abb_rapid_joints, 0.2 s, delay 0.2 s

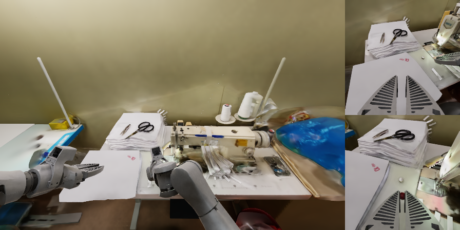R joints -46 4 -38 -111 33 -67 -45, 523 119 56, 66 23 -71, 34 -94 1, 12. L joints 87 35 -40 -140 -33 63 -30, 443 349 153, 70 -27 -67, -36 -93 0, 21. Base. Camera 52 24 664, 85 1 -53, 0 -100 -1
T_ROB_R: MoveAbsJ [-45.6,4.1,-38.0,-110.9,33.4,-67.0,-45.1], vmax, fine, tool0;
T_ROB_R: g_MoveTo 11.7;
T_ROB_L: MoveAbsJ [87.0,35.5,-40.4,-140.3,-32.9,62.8,-29.6], vmax, fine, tool0;
T_ROB_L: g_MoveTo 21.4;
Set_base [0.0,0.0,0.0];

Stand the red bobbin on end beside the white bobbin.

T_ROB_R: MoveAbsJ [-40.6,5.4,-39.7,-98.8,31.5,-59.2,-41.2], vmax, fine, tool0;
T_ROB_R: g_MoveTo 7.7;
T_ROB_L: g_MoveTo 22.8;
